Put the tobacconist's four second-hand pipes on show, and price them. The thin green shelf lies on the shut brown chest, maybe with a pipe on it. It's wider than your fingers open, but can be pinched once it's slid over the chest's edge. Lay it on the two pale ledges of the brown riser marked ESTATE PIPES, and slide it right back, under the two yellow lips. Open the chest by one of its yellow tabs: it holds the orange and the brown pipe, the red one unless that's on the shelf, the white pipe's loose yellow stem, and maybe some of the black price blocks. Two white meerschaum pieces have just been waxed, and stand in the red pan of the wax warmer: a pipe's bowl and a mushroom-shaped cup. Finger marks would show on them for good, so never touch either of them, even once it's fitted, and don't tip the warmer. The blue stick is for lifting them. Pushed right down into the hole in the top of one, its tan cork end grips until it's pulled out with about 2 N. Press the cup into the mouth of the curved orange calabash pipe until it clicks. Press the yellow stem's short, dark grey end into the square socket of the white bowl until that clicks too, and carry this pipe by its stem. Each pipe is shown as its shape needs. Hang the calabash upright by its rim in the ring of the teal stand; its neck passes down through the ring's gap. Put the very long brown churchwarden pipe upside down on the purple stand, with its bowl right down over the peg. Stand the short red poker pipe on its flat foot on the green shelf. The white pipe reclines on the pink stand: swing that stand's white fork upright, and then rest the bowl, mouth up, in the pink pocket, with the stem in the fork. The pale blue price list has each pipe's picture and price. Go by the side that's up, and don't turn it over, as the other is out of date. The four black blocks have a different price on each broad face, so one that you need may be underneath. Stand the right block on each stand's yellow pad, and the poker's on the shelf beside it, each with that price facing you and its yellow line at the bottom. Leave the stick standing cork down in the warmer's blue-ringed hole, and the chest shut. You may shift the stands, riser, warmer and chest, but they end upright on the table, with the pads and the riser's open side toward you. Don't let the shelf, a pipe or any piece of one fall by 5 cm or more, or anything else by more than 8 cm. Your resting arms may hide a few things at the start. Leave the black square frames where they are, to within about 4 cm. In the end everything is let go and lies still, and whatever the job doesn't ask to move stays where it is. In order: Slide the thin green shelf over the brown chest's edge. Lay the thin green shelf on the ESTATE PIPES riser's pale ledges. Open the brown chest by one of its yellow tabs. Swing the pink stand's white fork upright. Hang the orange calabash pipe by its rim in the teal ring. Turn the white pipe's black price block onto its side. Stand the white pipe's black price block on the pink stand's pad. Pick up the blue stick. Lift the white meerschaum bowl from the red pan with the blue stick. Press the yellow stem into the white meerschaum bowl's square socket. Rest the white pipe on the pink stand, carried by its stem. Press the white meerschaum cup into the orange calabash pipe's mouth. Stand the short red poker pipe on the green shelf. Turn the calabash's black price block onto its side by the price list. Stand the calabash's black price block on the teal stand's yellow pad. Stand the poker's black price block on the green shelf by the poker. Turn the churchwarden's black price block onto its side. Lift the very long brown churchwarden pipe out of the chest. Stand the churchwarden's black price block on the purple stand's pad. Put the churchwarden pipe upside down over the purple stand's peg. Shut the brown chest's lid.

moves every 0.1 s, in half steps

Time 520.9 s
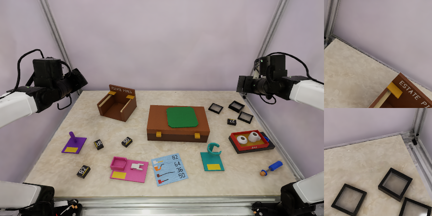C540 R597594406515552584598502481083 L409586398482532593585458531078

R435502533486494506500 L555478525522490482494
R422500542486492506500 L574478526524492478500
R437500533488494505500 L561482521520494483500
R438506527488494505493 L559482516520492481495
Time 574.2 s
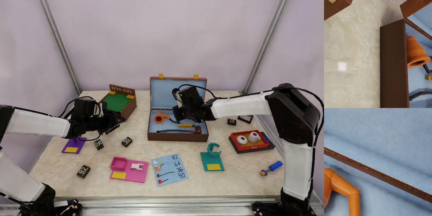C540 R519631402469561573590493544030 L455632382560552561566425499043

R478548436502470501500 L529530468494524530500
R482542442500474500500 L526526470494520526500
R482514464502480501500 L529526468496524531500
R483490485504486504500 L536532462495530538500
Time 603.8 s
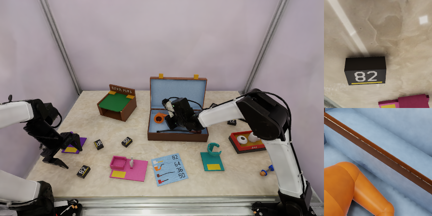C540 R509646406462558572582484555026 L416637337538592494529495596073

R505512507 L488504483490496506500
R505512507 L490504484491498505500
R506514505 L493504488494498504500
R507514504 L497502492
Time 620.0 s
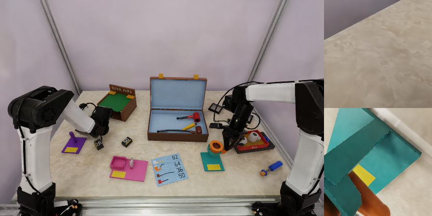C540 R570639352473586457574547548013 L401650403432536564569500573044

R500542496
R501538494
R501532494 L501502503
R501528494 L501504503503500499490
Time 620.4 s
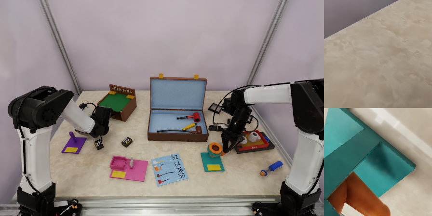C540 R569643352473586457574547548013 L401650403433536564569500572044

R501524494497498501490 L501510503
R501522494 L501516503
R501520494 L501516503
R500516500500498500490 L500518504
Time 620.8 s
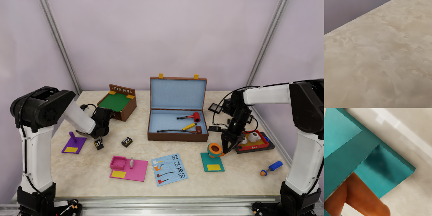C540 R569644352473586457574547547013 L401652402433537564569501572044

R500514504 L502516505
R499512506504498502490 L501512507505498498490
R499512506 L501508507505498498490
R499512506 L502504505
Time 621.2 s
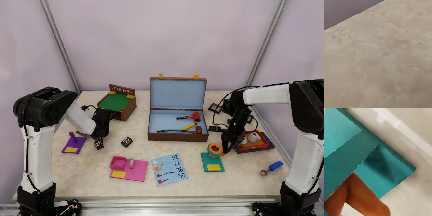C540 R569644352473586457574548547013 L401653402433537564569501572044

R499512506 L502504505
R499512506 L502504505
R499512506 L502504505
R499512506 L502502505
R497512505 L500502504
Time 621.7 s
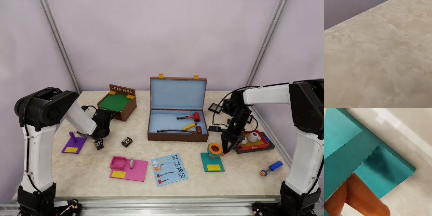C540 R569644352472586457574548548013 L401653403432536564568499573044

R498510504 L501502503
R501510503 L501502503
R501510503
R503510504
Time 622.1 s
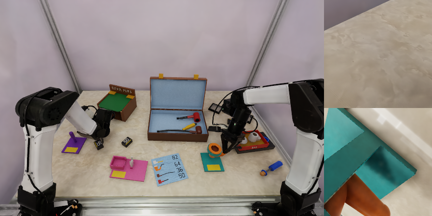C540 R569644352472585456573549548013 L401653403432535564568499573044

R503510504
R503510504
R501508503
R501508503
R503510504
R503510504
R503508504502502496514 L500502500498502499514
R503508504502502496512 L500502500498502499514
R503508504502500496511 L500502500498502499513
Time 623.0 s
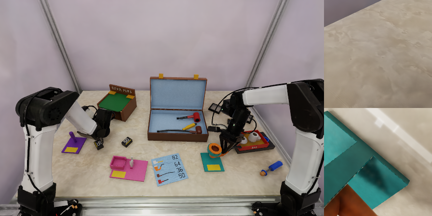C540 R569646353472586458573548549024 L402654403433536565569499572055

R503494495
R505490494 L496492500
R505492494 L496492500
R505492494 L496492500
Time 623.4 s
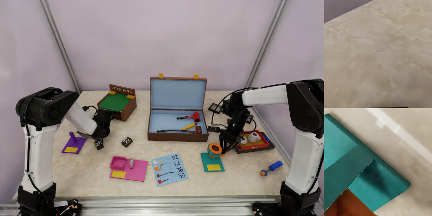C540 R568646353471586458573548549024 L402655403434538565570499572056

R504492493 L496492500
R503492495 L496492500
R503492495 L496492500
R503492495 L496492498
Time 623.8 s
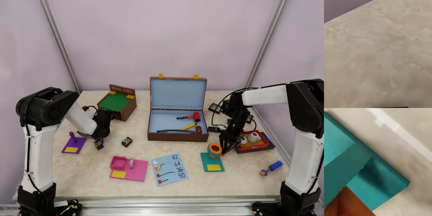C540 R569646353472586458574547548024 L402655403434538565570499572056

R502492496 L498492499
R498492499 L498492499
R496492498 L498494499
R496492500 L497494501
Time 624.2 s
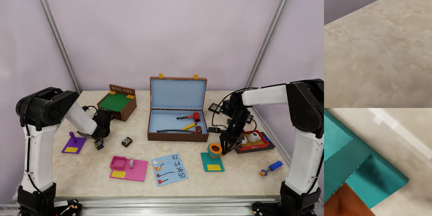C540 R570646352474586457574547549024 L402654403433537564569499572056

R496492500 L497496501
R497492501
R495492502
R494494504
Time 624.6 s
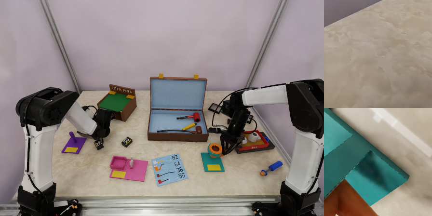C540 R570646352474586457574546548024 L402654403433536565569499572056

R494494504
R494496504
R495498502
R495498502
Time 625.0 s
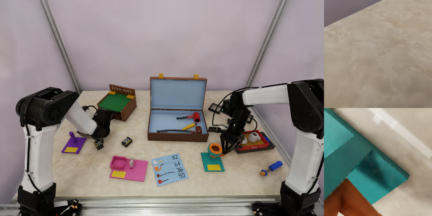C540 R570645352474587457574546549024 L402654403433536565569499572056

R495500502
R495500502
R496500500
hold
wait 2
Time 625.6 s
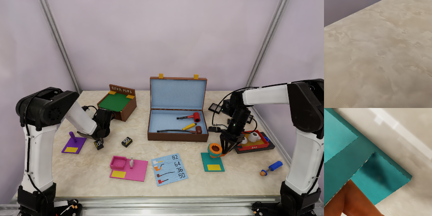C540 R569645352473586457574547548024 L402654403433536565569499572056

hold
hold
R511474505496500498500
R522446509493500496500
R525438508491500496500
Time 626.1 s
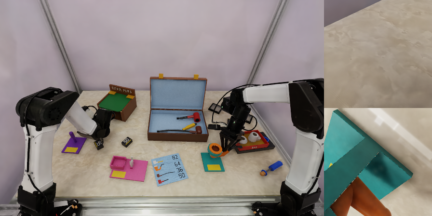C540 R569641354473587458573547549024 L402654403433536565569499572056

R537432507490508493500
R551430505490518488500
R549438504491520487500
R555452505495530484505
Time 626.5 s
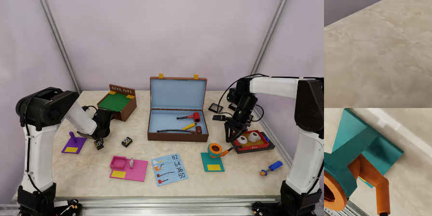C540 R572632358470586460577547543025 L402654403433536565569499572056

R562470497493540479505
R570488490490548475506
R573496487489554472500
R573506478486554473500
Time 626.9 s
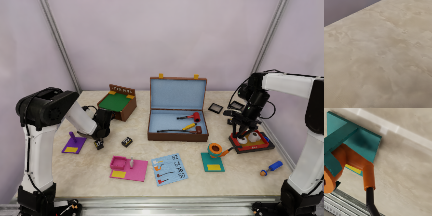C540 R580627359468588466587542525031 L402654403433536565569499572056

R571512477485554472500
R572516480486554473500
R571518482488556474500
R571520484488556474500
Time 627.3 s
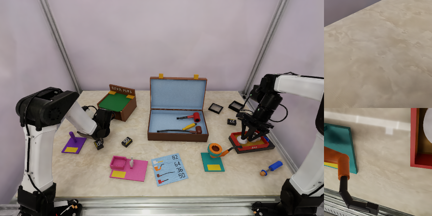C540 R588627356467589469594535499031 L402654403433536565569499572056

R569520483489556472500
R567522482488554474506
R566524479488554474506
R565526476488556474506 L501492498490500488500
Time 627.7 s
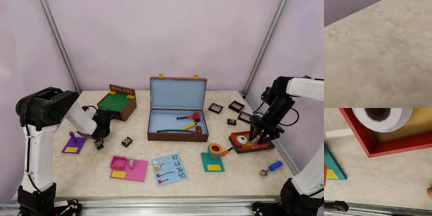C540 R596628354467591474593526473037 L402654403433537564569499572056

R563526476488556474500 L502488496478500478500
R562526475487556476500 L503490499468502466500
R560526474487556476500 L502496505464500460500
R559528471486556478500 L499516497457500456500
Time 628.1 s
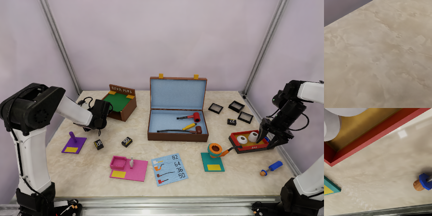C540 R602629351467592479585519451038 L402648404438547562570497572056

R556528467486556478500 L501534485450502457500
R555528465486556478506 L504538478446502456500
R553528464486554480506 L508532479447502454500
R541524471488540483500 L509522482460500464500
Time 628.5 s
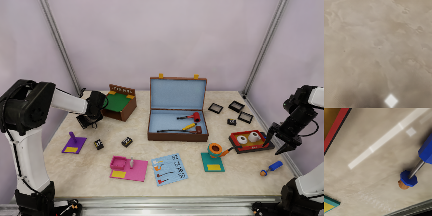C540 R609631346468594484569511428044 L402650405451571549569498572056

R537524474488536483500 L509520482463500466500
R533524474487532485500 L509524478466500470500
R534526472487534485500 L509522482466500470500
R530522475488526488500 L506520487474498476500
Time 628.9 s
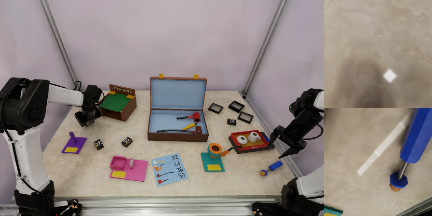C540 R611632344469594486559507420044 L402650404460581542570498572056

R528522476490524488500 L506528487477498480500
R527520477490522488500 L505538485478498482500
R526522475490524488500 L504542488475498483500
R527522473490524488500 L501540494478498482500
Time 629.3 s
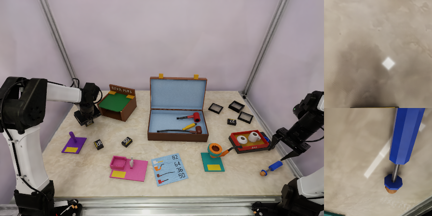C540 R613633342470594488551505414044 L403650403466586537570497571056

R526522475490522488500 L500538496478498485500
R524520478489518490500 L502536492482498487500
R520518483491512491500 L502532492485498490500
R518518486491508491500 L502530492486498493500
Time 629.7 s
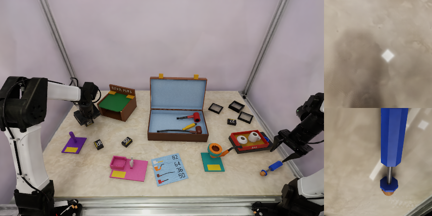C540 R614634341470595489544503410044 L403651403470590533569497572056

R516518486493506492500 L501528494487498494500
R516518486492504494500 L500528496488498496500
R514518485492504494500 L501526494490498497500
R513514487492504494500 L499516493492498498500
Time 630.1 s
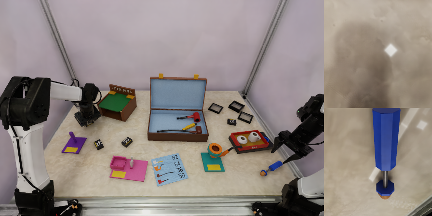C540 R615635340472595488542501409044 L403654403471591528569499572056

R509510491494502495500 L502504496
R506506496 L501496503
R503504499 L499496502
hold
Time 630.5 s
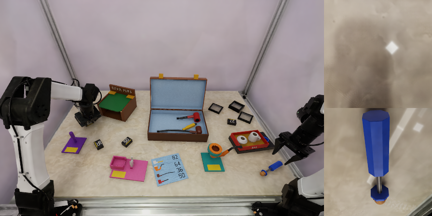C540 R617635339474596487542499409044 L403654403472592527569500573056

hold
hold
hold
hold
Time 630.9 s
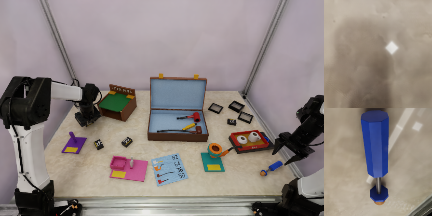C540 R617636339474595486542498409044 L403654403472592527569500573056

hold
hold
hold
R501524498 L500500500502500501460
R504548497498498504500 L500500500502500501460
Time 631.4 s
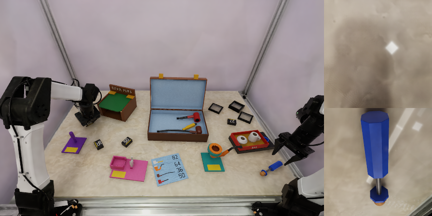C540 R616637339473595486542498409044 L403654403472592527569500573044

R505564498 L500500500502500501460
R510566503 L500500500502500501460
R511544510507496499500 L500500500502500501460
R512536512508494497500
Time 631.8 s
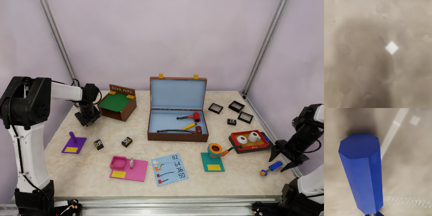C540 R617646338471594483540495409044 L403654403472592527569500573044

R510532512508494497500
R507526508505494498500
R506526505504494500500
R505522507504494500500
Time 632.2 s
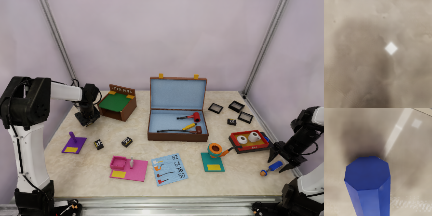C540 R618650339472595484541497409044 L403654403472592528569499573044

R506522505504496500500
R504518502
R505516503504496500500
R504516504505494498500
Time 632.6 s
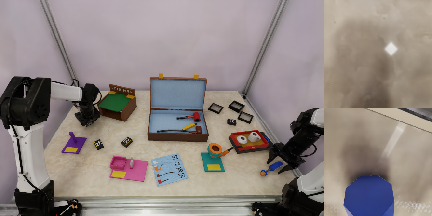C540 R618652339472595484541497409044 L403654403471592528569499573044

R504520504504494500500
R503516504503494499500
R503510504503494499500
R501504503
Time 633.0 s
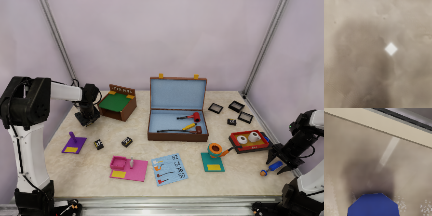C540 R619654340472595485541498409044 L403654403471592528569499573044

R502502501
hold
hold
R499502497502496501460 L500472491496500500490
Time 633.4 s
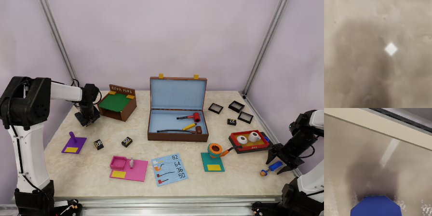C540 R619655340472595485542498409044 L403654403471592528569499573044

R501500498502498501460 L499442484491500500490
R500500500502498501471 L499442484491500500490
R500500500500500500480 L514420476498504499490
R500500500500500500480 L529406472505506498490
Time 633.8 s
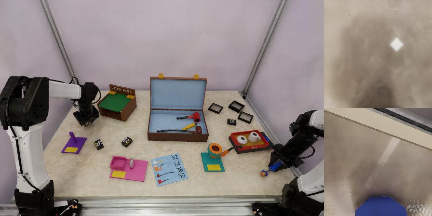C540 R619655340472595485543499410020 L402650400471593524568502573044

R500500500500502500480 L536406467507508499490
L548420448505510498490
L554442431500512500490
L554456417497514501490
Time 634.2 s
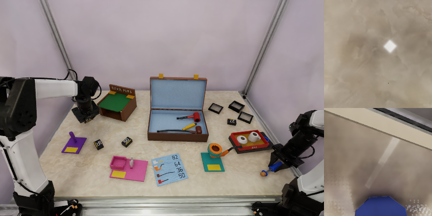C540 R619655339472595485543499410020 L409640393473592529572499569044

L539466439497510501490
L535466439500510500490
L534468436500512500490
L540472419497514501490
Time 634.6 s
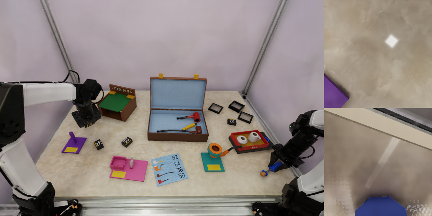C540 R619655339472595485543499410020 L414637385474592530575500566044

L535470437500512500490
L537472438500514500490
L537478434499516502490
L544482419497520501490
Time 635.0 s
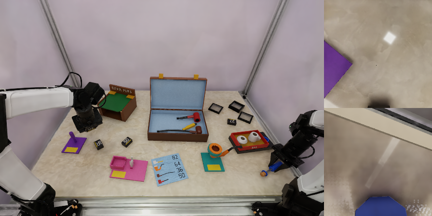C540 R619655339472595485543499410020 L421634373478592533581499558044

L536480435499516502490
L535480435499516502490
L535486433497518501490
L544488419496522503490
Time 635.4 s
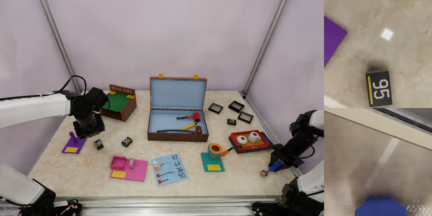C540 R619655339472595485543499410020 L427632365481592535586498551044

L535488435496518503490
L533488434497520501490
L532492431498522504490
L540494419498528504490
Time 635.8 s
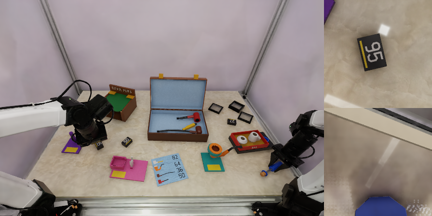C540 R619655339472595485543499410020 L435631353486592538592498538044

L531492437499522502490
L524496438499522502490
L519502434498526504490
L525506427498530504490
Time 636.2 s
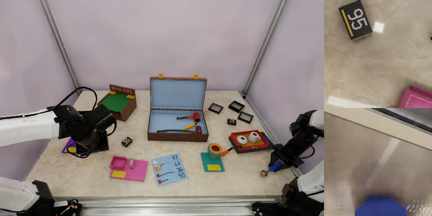C540 R619655339472595485542499409020 L440632343493591540597497525044

L537510425499536502490
L543516432499536502490
L536518444498530504490
L547528468499528502490
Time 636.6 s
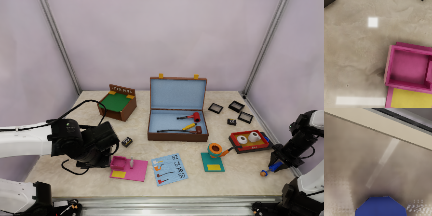C540 R619655339472595486542499409020 L446634332500592540600498505044

L558530491503522499490
L567538500504522497490
L568536502504522497490
L551520505504516496490
